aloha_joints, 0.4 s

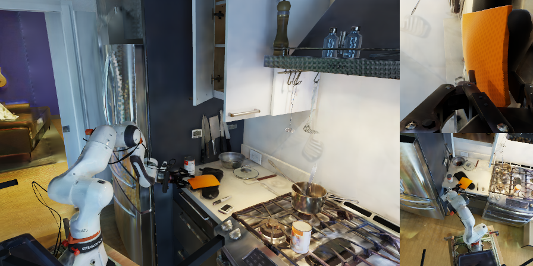R joints 25 51 -4 -95 -97 109 58, 732 42 49, 61 -78 -16, -7 14 -99, 44. Camera -476 -932 842, 76 58 -30, 60 -80 0
[0.434, 0.890, -0.073, -1.656, -1.691, 1.904, 1.020, 0.50]

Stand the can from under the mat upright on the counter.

[0.427, 0.661, 0.012, -1.846, -1.565, 1.983, 0.893, 0.50]
